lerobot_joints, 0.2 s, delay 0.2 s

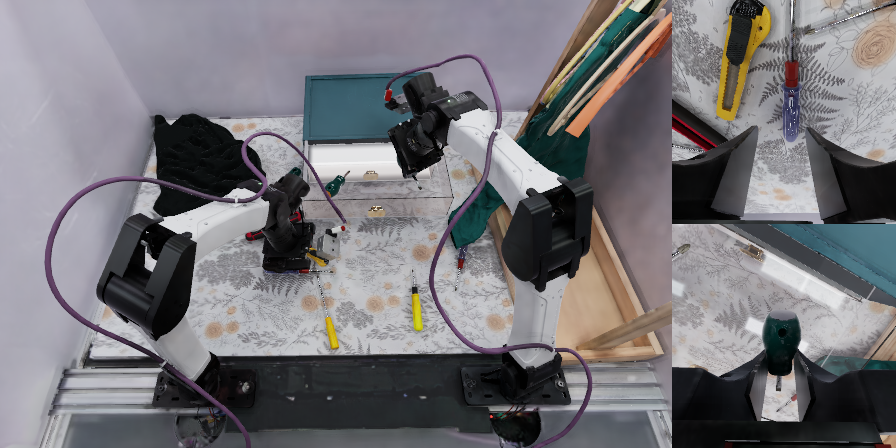R joints 22 116 108 -55 -1 -3, 433 -127 159, 42 19 -89, 44 -90 2, 28. L joints -29 99 64 -50 9 65, 268 162 47, 0 -18 -98, -100 7 -2, 48. Camera -129 20 853, 52 2 -85, 0 -100 -3
{"right_j1.pos": 22.0, "right_j2.pos": 116.0, "right_j3.pos": 108.5, "right_j4.pos": -54.9, "right_j5.pos": -1.4, "right_j6.pos": -3.2, "right_grip.pos": 32, "left_j1.pos": -29.4, "left_j2.pos": 99.3, "left_j3.pos": 63.8, "left_j4.pos": -49.6, "left_j5.pos": 9.2, "left_j6.pos": 64.9, "left_grip.pos": 57}

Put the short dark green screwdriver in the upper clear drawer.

{"right_j1.pos": 23.0, "right_j2.pos": 120.3, "right_j3.pos": 104.0, "right_j4.pos": -49.6, "right_j5.pos": 1.5, "right_j6.pos": 3.3, "right_grip.pos": 0, "left_j1.pos": -30.6, "left_j2.pos": 101.8, "left_j3.pos": 59.5, "left_j4.pos": -42.6, "left_j5.pos": 8.9, "left_j6.pos": 63.4, "left_grip.pos": 58}
